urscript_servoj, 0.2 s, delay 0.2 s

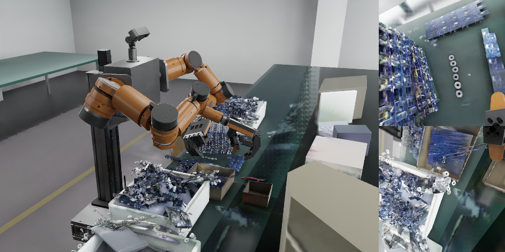R joints -28 56 45 -100 9 80 44, 582 -220 232, -22 -8 -97, -88 44 17, 39, tips -95 -77 146, -95 -114 151, -72 -132 148, -38 -90 41, -19 -109 34. L joints -117 -68 -31 113 142 29 26, 266 65 70, 17 22 -96, 53 -84 -10, 45, tips -96 75 148, -99 120 150, -75 138 150, -36 90 43, -18 109 35. Camera 855 -1678 901, -32 88 -34, 94 34 0
servoj([-0.4961, 0.9845, 0.7769, -1.7526, 0.1635, 1.3904, 0.7666]) # right
rq_move(190) # right
set_thumb([-0.095, -0.077, 0.146]) # right
set_index([-0.095, -0.114, 0.151]) # right
set_middle([-0.072, -0.132, 0.148]) # right
set_ring([-0.038, -0.090, 0.041]) # right
set_little([-0.019, -0.109, 0.034]) # right
servoj([-2.0499, -1.1875, -0.5385, 1.9700, 2.4732, 0.5103, 0.4540]) # left
rq_move(179) # left
set_thumb([-0.096, 0.075, 0.148]) # left
set_index([-0.099, 0.120, 0.150]) # left
set_middle([-0.075, 0.138, 0.150]) # left
set_ring([-0.036, 0.090, 0.043]) # left
set_little([-0.018, 0.109, 0.035]) # left

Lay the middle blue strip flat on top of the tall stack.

rq_move(191) # right
servoj([-2.1200, -1.1994, -0.4449, 1.9551, 2.2901, 0.5096, 0.7406]) # left
rq_move(181) # left
set_index([-0.099, 0.119, 0.149]) # left
set_ring([-0.037, 0.090, 0.043]) # left
